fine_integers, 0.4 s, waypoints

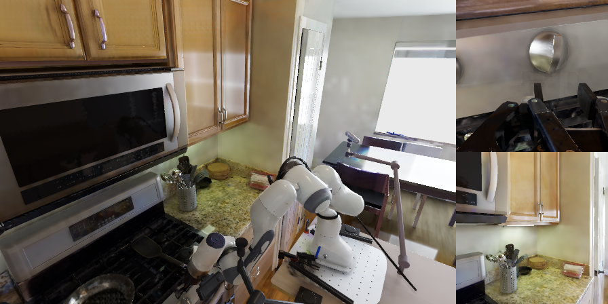R 392 624 52, 40 20 -89, -1 98 21, 43. Camera -195 1074 985, 56 -73 -38, -79 -61 0
39211,62380,5157,484,27142,2946,4331

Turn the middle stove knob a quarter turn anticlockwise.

36259,62830,2825,791,27050,1761,4351
